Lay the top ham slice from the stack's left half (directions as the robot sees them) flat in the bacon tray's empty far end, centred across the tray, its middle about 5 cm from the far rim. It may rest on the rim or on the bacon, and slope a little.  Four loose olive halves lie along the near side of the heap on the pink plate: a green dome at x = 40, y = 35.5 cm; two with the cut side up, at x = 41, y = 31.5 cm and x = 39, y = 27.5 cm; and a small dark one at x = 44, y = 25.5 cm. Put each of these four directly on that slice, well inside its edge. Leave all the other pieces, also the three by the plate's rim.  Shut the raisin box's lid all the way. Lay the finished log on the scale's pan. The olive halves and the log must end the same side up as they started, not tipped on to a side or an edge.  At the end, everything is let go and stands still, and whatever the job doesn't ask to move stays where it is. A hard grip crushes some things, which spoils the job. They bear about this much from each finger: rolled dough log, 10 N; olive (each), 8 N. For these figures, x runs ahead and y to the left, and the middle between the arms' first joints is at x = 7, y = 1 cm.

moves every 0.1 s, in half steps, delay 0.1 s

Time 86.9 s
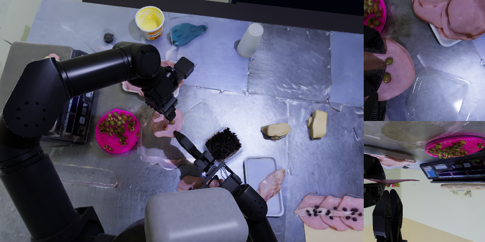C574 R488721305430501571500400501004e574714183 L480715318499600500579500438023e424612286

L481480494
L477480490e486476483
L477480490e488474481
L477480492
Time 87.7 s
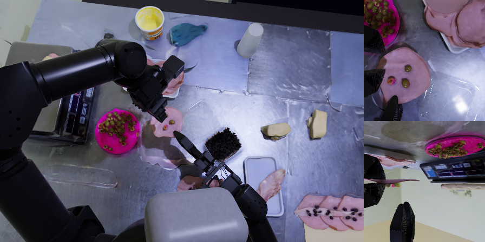C574 R488721305430501571500400501004e574714183 L472708315499600500579501439023e418606281

L496494496e503486492
Le508488495
L498498504
hold
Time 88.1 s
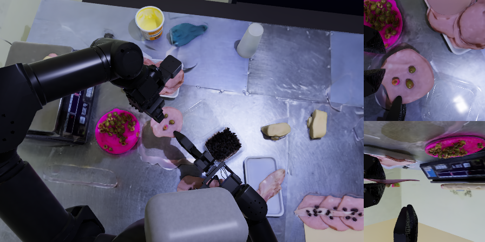C574 R488721305430501571500400501004e574714183 L471706314500600500579500439023e417604279

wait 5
L496502502e498502500
L493506507502502502500e498500500
L486514516506502503500e500500500
L478520522509502505500e500498498
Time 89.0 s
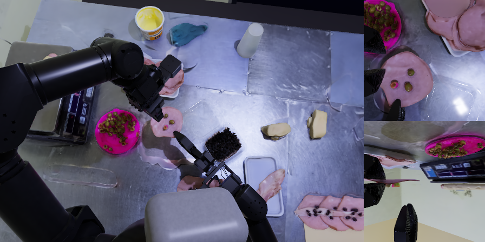C574 R488721305430501571500400501004e574714183 L470707316498600502579503438023e417604279

L471522529511504507500e502496498
L468522539515508509500e504494498
L462524546517510508500e504492496
L461524548519512510500e504492496
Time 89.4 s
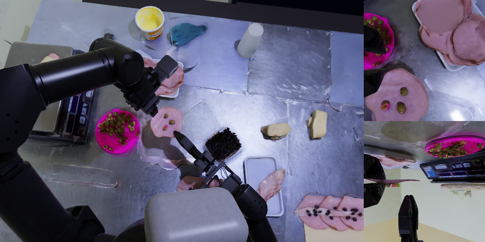C574 R488721305430501571500400501004e574714183 L464712323494599512575512436023e418603279

L457522551519514510500e504492496
L461522552519518510500e506492495
L461518554521522510500e506490495
L467516552519526510500e505490493
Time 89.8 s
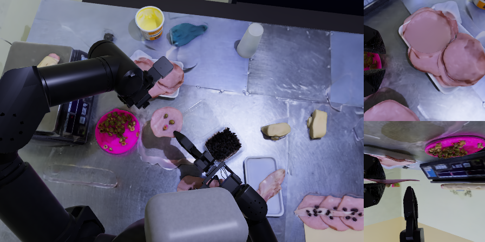C574 R488721305430501571500400501004e574714183 L456717335489595528566528430023e419602278

L469514547517530510500e505490493
L476514541515534511500e505490493
L483514530511538509500e505490493
L492514519507540509500e505488493
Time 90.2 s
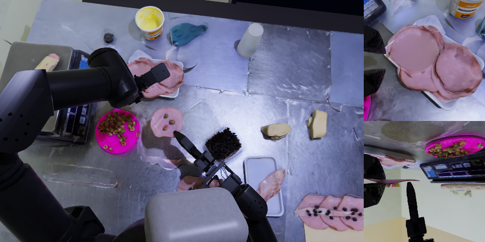C574 R488721305430501571500400501004e574714183 L451719346492590542545541421023e420600277

L495516507505542510500e505488493
L499520492501544510500e505488491
L498524478495546511500e505488491
L500526464491546511500e505488491
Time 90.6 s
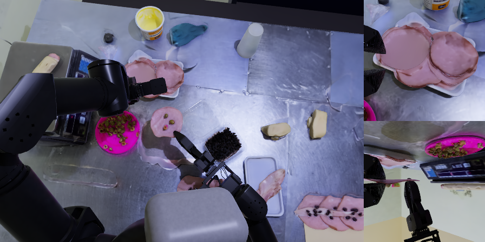C574 R488721305430501571500400501004e574714183 L452723347500589546515546412023e421598276

L497528450489546511500e505488491
L496532438485546512500e503488492
L489532427483544512500e503490492
L484530421481542512500e503488492
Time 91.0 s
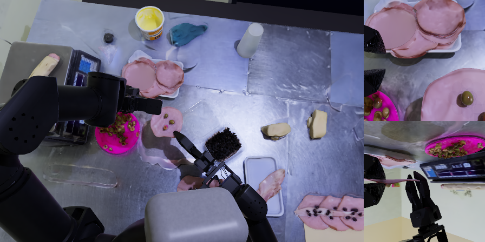C574 R488721305430501571500400501004e574714183 L452729337508593537480538410023e422596274

L477528414479540512500e505488491
L473526412479538512500e503490492
L469522413479534514500e503492492
L467518417479530512500e503492494
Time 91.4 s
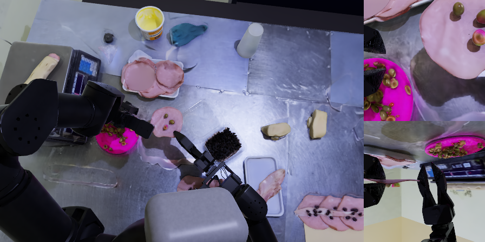C574 R488721305430501571500400501004e574714183 L448735320508598521451522416023e423594273

L468514423481528510500e503492494
L465510431483524510500e501494494
L470506439485520510500e501494494
L475504452489516507500e502494496
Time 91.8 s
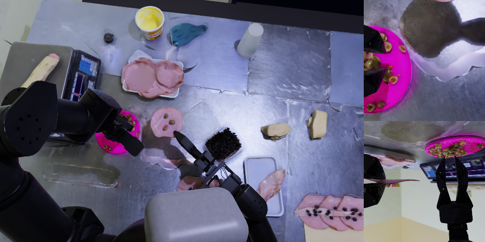C574 R488721305430501571500400501004e574714183 L442738304503600506433507426023e423593272

L482502464490512505500e502496496
L488500479494506505500e500498498
L495498492e500498498
hold
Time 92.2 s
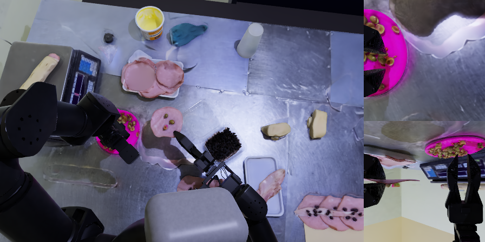C574 R488721305430501571500400501004e574714183 L438738298500600501428500430023e423592271

hold
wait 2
L502512500
L502524502
L500532498e476530521
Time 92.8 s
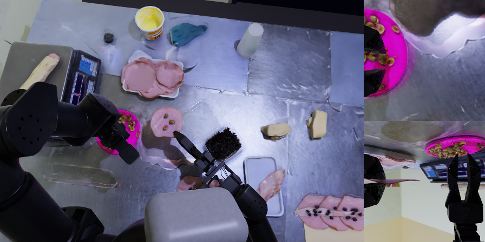C574 R488721305430501571500400501004e574714183 L438739298499600501428500430023e423593272

L500532500e470532519
L504532498
L504520498
L502512498
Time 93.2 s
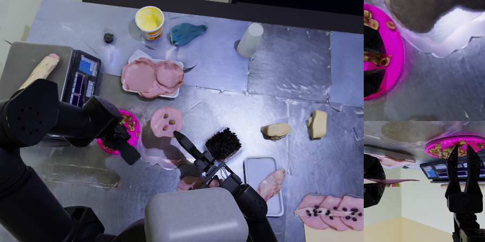C574 R488721305430501571500400501004e574714183 L438745298499600501428500431023e420598276

L502508500
L500506500500500498495e486508501
L500502500500500498495e484506500
L500502500500498500495
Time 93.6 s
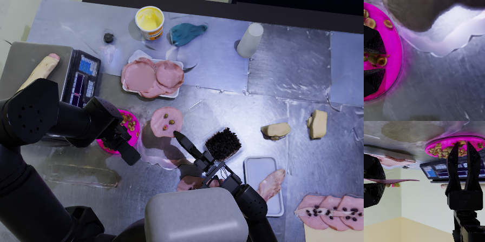C574 R488721305430501571500400501004e574714183 L438746298500600501428500431021e419599276

L502500500500498500495
L502500498500498500495
hold
hold
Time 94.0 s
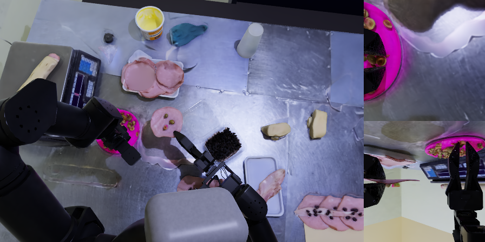C574 R488721305430501571500400501004e574714183 L438746298500600501428500430016e419599276

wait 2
L500490500
L500482500
L498472502
L498470502
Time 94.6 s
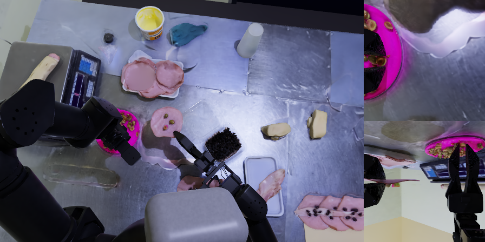C574 R488721305430501571500400501004e574714183 L438744298500600501428500430016e418598275

L498468504
L498470502
L498468502e485482475
L498468500e483482474
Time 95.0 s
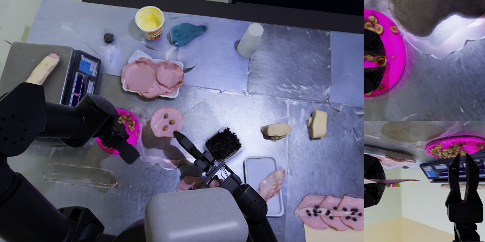C574 R488721305430501571500400501004e574714183 L438738298500600501428500430016e417594271

L500478502
L500480502
L498474500
L498468502
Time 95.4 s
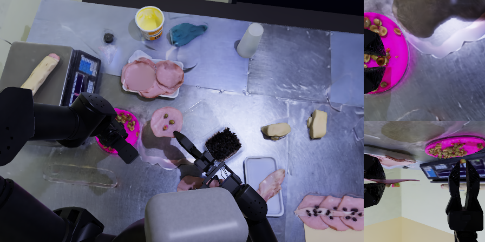C574 R488721305430501571500400501004e574714183 L438733298500600501428500430016e415591266

L498468502
L498470502
L498470502
L498480502
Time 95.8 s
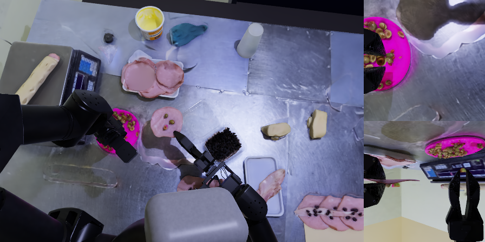C574 R488721305430501571500400501004e574714183 L438727298500600501428500430016e414587262

L498478502
L498474500
L498468502
L498468502
